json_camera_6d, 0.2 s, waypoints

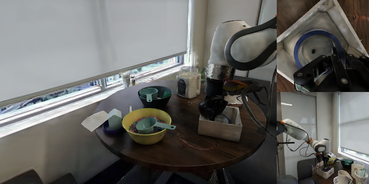R 261 114 620, -7 95 30, -88 8 -46, 15. Camera 393, -7 -92 -38
{"arm": {"position": [0.261, 0.114, 0.620], "rotation": [0.466, 0.294, -0.835, -0.882, 0.080, -0.464], "gripper": 0.015}}

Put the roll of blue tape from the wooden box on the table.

{"arm": {"position": [0.256, 0.060, 0.594], "rotation": [0.466, 0.302, -0.832, -0.884, 0.208, -0.420], "gripper": 0.000}}
